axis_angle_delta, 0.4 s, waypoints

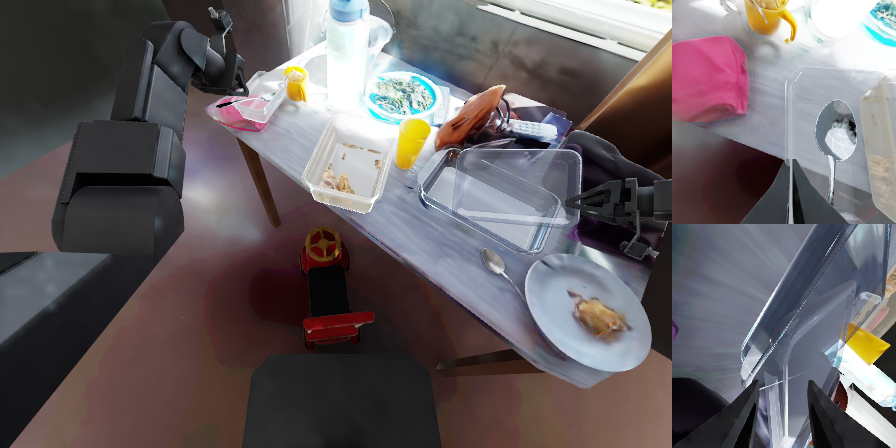R 538 -488 82, 39 63 -67, -10 75 65, 35. L 774 221 184, 47 -35 -81, -36 -91 18, 1. Base. Camera 217 23 558, 50 -1 -86, -1 -100 1

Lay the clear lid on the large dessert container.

right position: 0.0 -0.1 0.0; gripper: 1.5
left position: 0.0 0.0 0.0; rotation: -0.28 0.23 0.93 0.3; gripper: 0.0
